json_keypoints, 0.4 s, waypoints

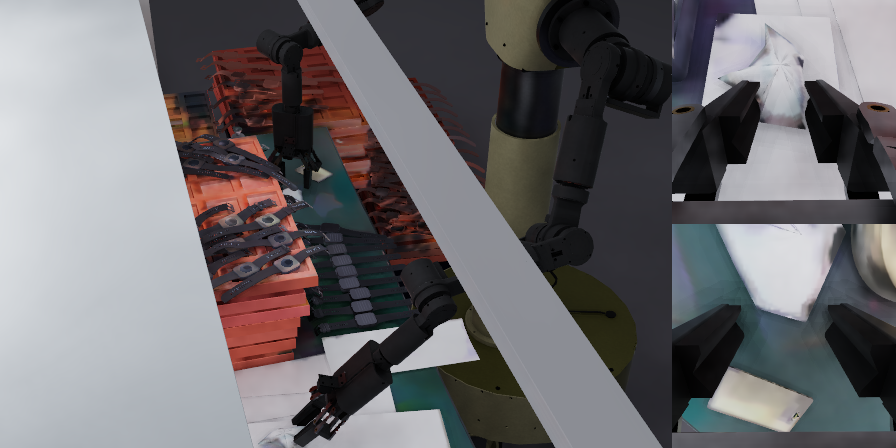R 568 -168 22, 0 -1 -100, 88 -48 0, 53. L 708 650 41, 67 -8 -74, -11 -99 0, 29. Base. Camera 922 1882 1364, -18 -80 -58, -98 22 0
{"right": {"points": [568.3, -167.1, 142.1, 535.9, -150.5, 22.0, 600.4, -185.7, 22.2]}, "left": {"points": [627.3, 658.6, 128.7, 705.3, 625.2, 40.4, 711.0, 674.1, 40.6]}, "base": [0.0, 0.0, 0.000]}

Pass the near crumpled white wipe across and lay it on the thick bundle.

{"right": {"points": [568.3, -167.2, 142.1, 534.7, -149.8, 22.0, 601.6, -186.4, 22.2]}, "left": {"points": [627.2, 658.3, 124.4, 705.4, 626.3, 36.1, 710.8, 672.1, 36.3]}}
